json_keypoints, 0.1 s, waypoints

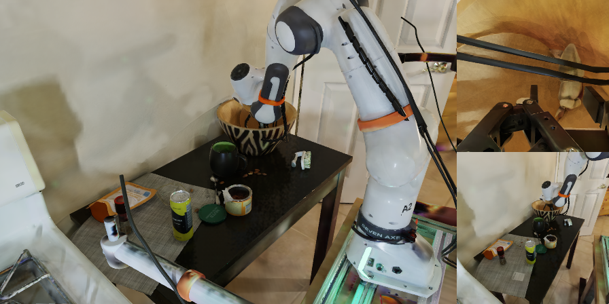R 528 -386 100, -1 -58 -81, -49 71 -50, 53. Camera -83 789 778, 48 -71 -52, -83 -56 -1
{"arm": {"points": [529.2, -315.8, 197.6, 545.9, -411.8, 118.6, 509.7, -360.0, 81.8]}}

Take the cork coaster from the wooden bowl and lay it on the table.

{"arm": {"points": [530.5, -317.9, 197.7, 548.8, -413.4, 118.4, 512.3, -361.3, 81.4]}}
